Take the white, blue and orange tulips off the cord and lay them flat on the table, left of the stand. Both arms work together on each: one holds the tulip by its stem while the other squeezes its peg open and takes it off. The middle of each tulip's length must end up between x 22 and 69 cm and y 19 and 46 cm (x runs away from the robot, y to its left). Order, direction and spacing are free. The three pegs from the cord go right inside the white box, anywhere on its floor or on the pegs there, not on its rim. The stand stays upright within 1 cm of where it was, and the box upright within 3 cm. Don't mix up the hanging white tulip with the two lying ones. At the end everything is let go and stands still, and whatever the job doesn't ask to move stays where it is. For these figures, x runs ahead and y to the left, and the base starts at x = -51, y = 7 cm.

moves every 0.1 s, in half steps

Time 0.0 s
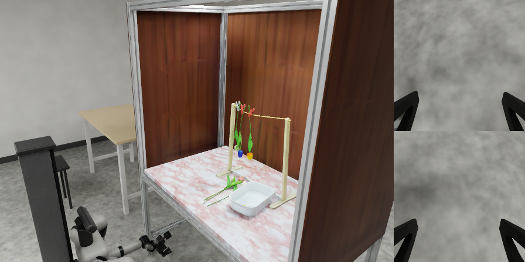C520 R527868547566568532558481421089e427813486 L448867661551566554556522420089e359813583

R494500501502498501460 L500496473499508494460
R490500503503496500460 L500492448498516486460
R473498503507490500470 L495496428496520485460
R456498503512486501490 L489504422495522487469
R452500503512484501500 L494498425496522485485
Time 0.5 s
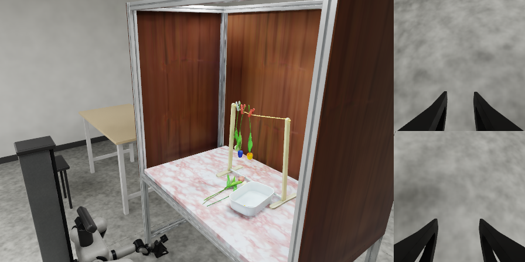C520 R522867546565566539563484424044e423814481 L448865648565561545547513413025e349816579

R446502501513482502500 L493494429497520483500
R440498502516480501500 L494494425495522482500
R437500502516480501500 L495496423494522484500
R438502498513480502500 L495496423496522485500
R436498501513480502500 L496490422497522483500
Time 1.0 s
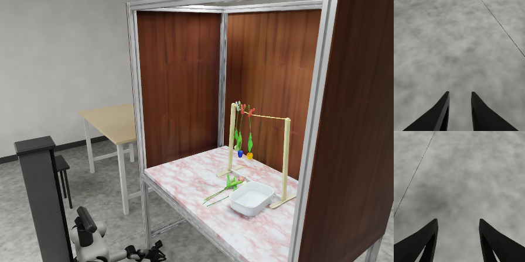C520 R507866547556560557575494434044e414815469 L447862630581551530532504405023e336816573

R438496501514480500500 L495492423496522485500
R439494504514478500500 L494490425496522485500
R436492504512478501500 L497480424499522484500
R438488508511478498500 L497478427500522483500
R438484508511478498500 L496476426500522483500
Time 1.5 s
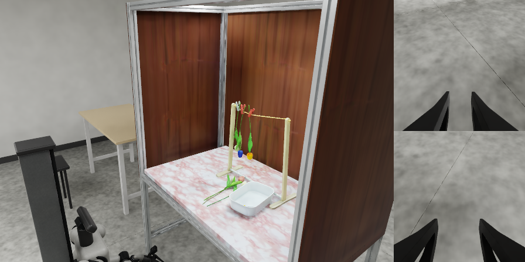C520 R492864548544552573586500448044e407814459 L447858613591539513514499401023e327815568

R435484508510476497500 L494476425500522486500
R438480512511476495500 L497472424501522484500
R441478510510478497500 L496468429501522484500
R440476509510478497500 L496466429501522484500
R446474511508480496500 L497468434502520487500
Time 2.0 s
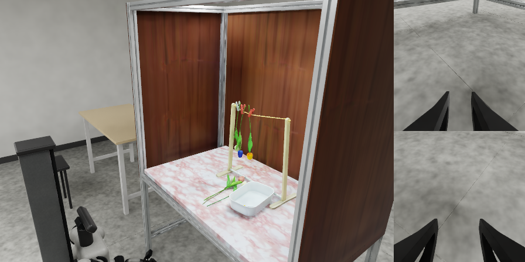C520 R477858551531545584594500465044e402810451 L446850596597525496496498400023e320813566

R455460512507482497500 L499454443501518488500
R461442514508482499500 L501436447501518488500
R467430519508486499500 L504422452500516486500
R471432517506488499500 L504424459498514489500e480478535
R476450513504490501500e518480478 L502444470499510494500e486478541
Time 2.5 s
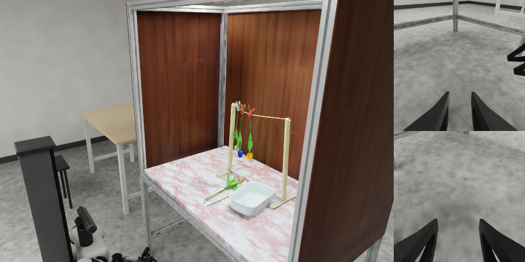C520 R469843555522538590597500477044e402807446 L447834584597515483483499401023e315810569

R484466508503492500500e524480480 L502462480502508497500
R493486503 L501482491
R499492502 L501492496
L501496498
L501496498
L501496498
L501496498
L501496498
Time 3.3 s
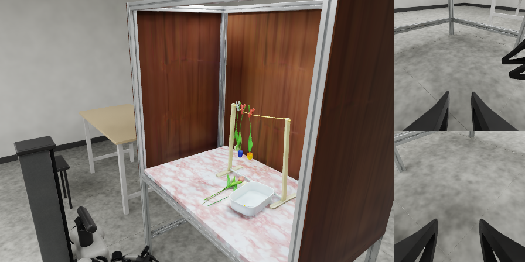C520 R467841555519538590598500479044e404804443 L447831583597514481481500402023e314808572

L501496498
hold
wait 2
R502484501e500486500 L500486500e501486498
R502470501e500472500 L500472500e501472498
R502458501e500460500 L500460500e501460498
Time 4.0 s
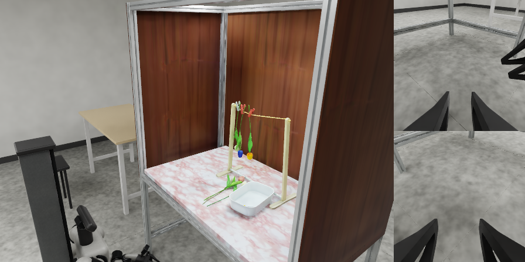C520 R467838555519538590598500479044e404802443 L447828582597514481481500402023e314806572

R500454500e500456500 L500456500e501456498
R500456500e499456502 L500456500e501456498
R500456500e499456502 L500456500e500456500
R500456500e499456502 L500456500e500456500
R500456500e500456500 L500456500e500456500
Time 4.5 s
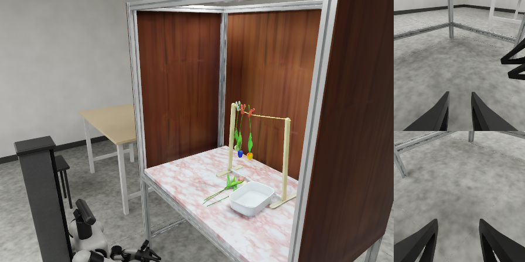C520 R467829555519538590598500479044e404794443 L447820582597514481481500402023e314797572

R500456500e500456500 L500456500e500456500
R500454500e499456502 L500456500e500456500
R499454502e499456502 L502454501e501456498
R500456500e499456502 L502454501e501456498
R500456500e500456500 L500456500e500454500
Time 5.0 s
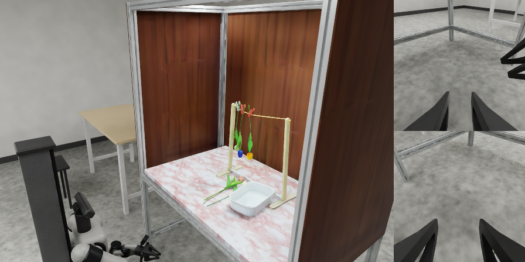C520 R467821555519538590598500479044e404785443 L447811582597514481481500402023e314788572

R499456502e500456500 L500456500e500454500
R499456502e500456500 L500454500e500456500
R500456500e497456500 L500454503e500456500
R498456499e497456500 L500454503e500456500
R497456500e497456500 L500456503e500454500
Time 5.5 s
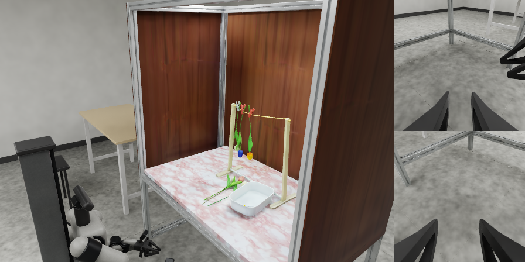C520 R468812555519538590598500479044e404776443 L447802582597514481481500402023e314780572

R499456502e500456500 L500456503e500454500
R500456500e500456500 L500456503e500454500
R498456499e498456499 L500456503e500456500
R497456500e497456500 L499458502e500456500
R499456502e497456500 L499456502e500454500
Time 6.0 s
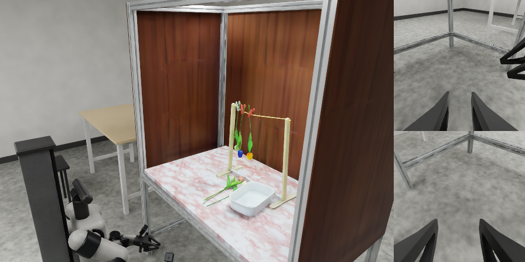C520 R468803555519538590598500479044e404767443 L447793582597514481481500402023e314771572

R500456500e499456502 L500456503e500454500
R498456499e498454499 L500456503e500456500
R497456500e498456499 L500456503e500456500
R497456500e497456500 L500456503e500456500
R499456502e497456500 L500456503e500456500
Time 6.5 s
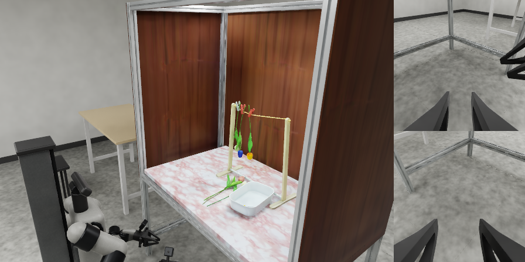C520 R468794555519538590598500479044e404759443 L447785582597514481481500402023e314762572

R500456500e500456500 L499456502e500454500
R498456499e498456499 L499458502e500454500
R497456500e497456500 L499456502e500456500
R500456500e497456500 L500456503e501456498
R500456500e500456500 L499456502e501456498
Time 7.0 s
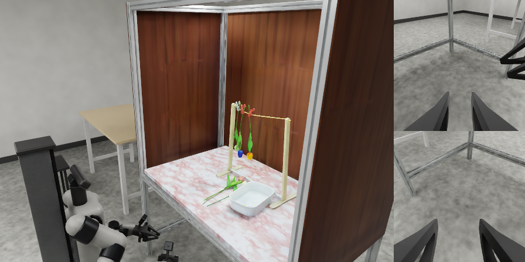C520 R468786555519538590598500479044e404750443 L447776582597514481481500402023e314753572

R497456500e498454499 L499456502e500454500
R497456500e497456500 L499456502e500454500
R497456500e497456500 L499456502e500456500
R497456500e498456499 L499456502e501456498
R498458499e500456500 L500456500e501456498
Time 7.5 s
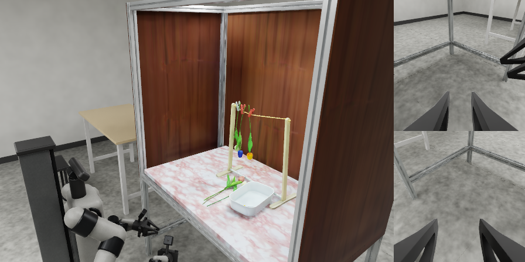C520 R468777555519538590598500479044e404741443 L447767582597514481481500402023e314745572

R499456502e499456502 L500456500e501454498
R499456502e499456502 L499456502e500454500
R498456499e497456500 L499456502e500454500
R498456499e498456499 L499456502e500456500
R497456500e500456500 L499456502e500456500
